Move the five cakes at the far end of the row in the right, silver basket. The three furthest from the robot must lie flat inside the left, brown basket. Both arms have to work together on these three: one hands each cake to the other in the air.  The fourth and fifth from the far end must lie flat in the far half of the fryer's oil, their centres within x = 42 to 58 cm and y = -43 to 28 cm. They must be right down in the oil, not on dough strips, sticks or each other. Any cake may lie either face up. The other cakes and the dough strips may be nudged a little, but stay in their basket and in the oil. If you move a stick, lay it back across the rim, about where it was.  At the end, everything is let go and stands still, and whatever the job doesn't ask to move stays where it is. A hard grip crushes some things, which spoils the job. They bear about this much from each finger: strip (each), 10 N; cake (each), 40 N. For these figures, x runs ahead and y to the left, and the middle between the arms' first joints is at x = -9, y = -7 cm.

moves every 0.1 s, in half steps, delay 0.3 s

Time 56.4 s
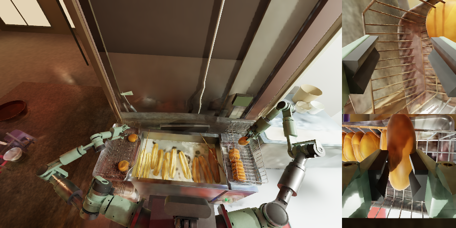C549 R657731390462590478502525597018e683676335 L412751418534571562467570437047e326704314

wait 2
R485504511504500500500e500502502
R437510543508500501500e479508520
R372516582514502505500e449514544
R307516604519502511500e424520560
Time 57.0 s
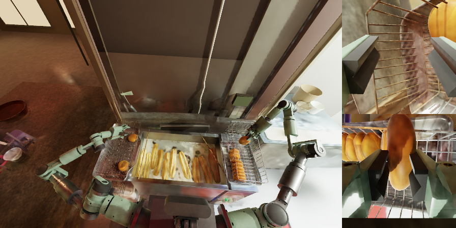C549 R656730391462590479502524597018e681676337 L412750418534571562466571438047e326704314

R247510607519502517500e401526569
R198498594516506525500e381532571
R166480563510506533500e370534564
R155462523505506540500e365536552
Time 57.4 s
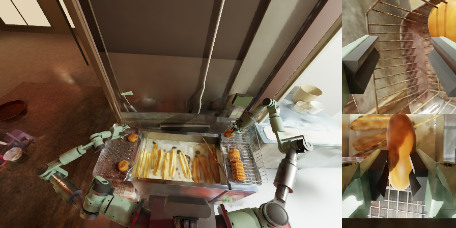C549 R616733412455589492505512599018e668679346 L412750418534571562466571438047e326704314

R166448487499506542500e369538540
R202438458491504541500e378534527
R253436442487502537500e393526516
R317444443488500529500e420522508
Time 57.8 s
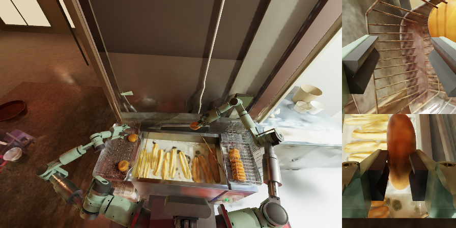C549 R544725419432573499509510599018e642686357 L412750418534571562466571438047e326704314

R397466461493500517500e452514504
R463488485e482504501
R494500496
hold
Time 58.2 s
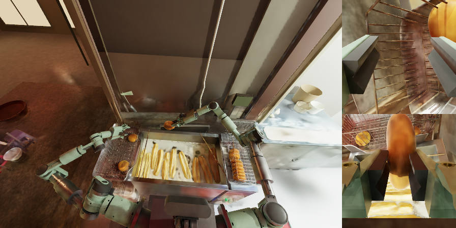C549 R504713408418556495507520598018e625691361 L412750418534571562466571438047e326704314

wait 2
L500502504498498498500e502504504
L503504518491490489500e511520519
L510506533482482477500e523536538
L529508542472478468500e536546559
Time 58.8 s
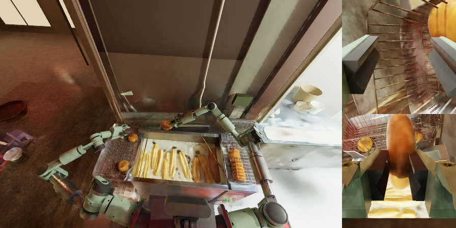C549 R503713408417556495507520598018e624692361 L412750418534571562467570437047e328705316

L555502544463476461500e554548582
L591488537454480453500e571544597
L626468525450488450500e588534608
L653440509446496450500e601516613
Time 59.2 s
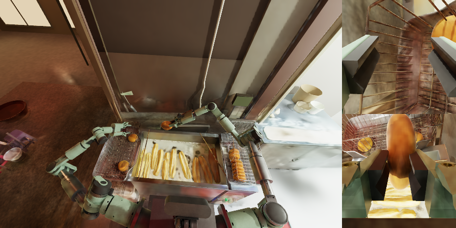C549 R503713408417556495507520598018e624692361 L418753426541575552494559420047e336712328

L671414485444506454500e613496612
L674392463447514460500e616478604
L666374446453520463500e613464590
L644370437460524471500e604456573
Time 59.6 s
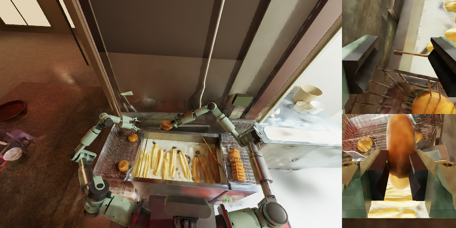C549 R503713408417556495507520598018e624692361 L448742427566572523513519403047e355716349

L614382437466524478500e590452558
L580406448477518486500e569460539
L546444465487512493500e540476521
L517478487496506496500e515490507
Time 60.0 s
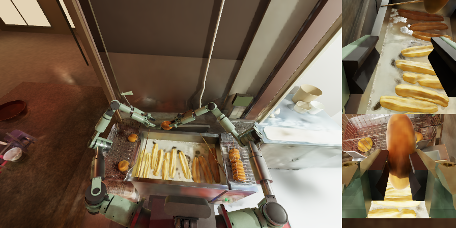C549 R503713408417556495507520598018e624692361 L476719416580559493501488401047e374710365

L502496498
hold
hold
hold
